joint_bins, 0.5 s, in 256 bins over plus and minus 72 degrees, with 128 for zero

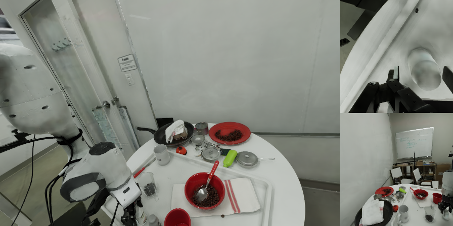R joints 0 23 4 -161 21 183 31, 340 -5 53, 0 0 -100, 74 67 0, 61. Camera 295 -426 597, 57 72 -39, 69 -68 -24

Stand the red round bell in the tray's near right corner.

133 122 124 126 128 123 129 198
